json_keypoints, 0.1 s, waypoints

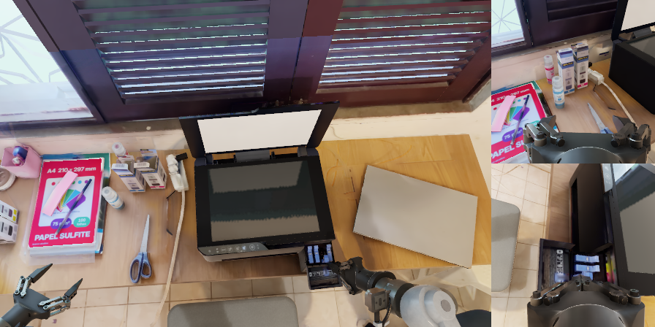R 298 -289 154, 45 42 -79, 86 2 50, 0. L 307 375 247, 72 -39 -57, -47 -88 0, 89. Camera 136 -53 1203, 41 -3 -91, -7 -100 0
{"right": {"points": [243.6, -340.1, 248.9, 288.9, -289.5, 149.4, 306.2, -289.2, 159.5]}, "left": {"points": [220.7, 421.2, 315.8, 281.7, 326.7, 247.2, 333.0, 422.7, 247.0]}}

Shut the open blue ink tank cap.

{"right": {"points": [251.5, -340.9, 248.7, 296.9, -290.0, 149.4, 314.2, -289.8, 159.5]}, "left": {"points": [220.4, 421.6, 315.5, 280.8, 326.7, 246.7, 332.8, 422.9, 246.4]}}
